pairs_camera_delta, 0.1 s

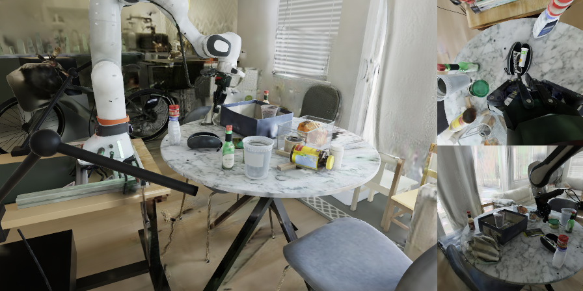R -12 -164 1326, -24 96 14, -30 -21 93, 15. Camera 498, 0 -93 -36

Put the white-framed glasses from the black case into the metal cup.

position x=+19 y=+55 z=+15 rotation rx=-3.0 ry=+1.8 rz=+2.3 grip=-1
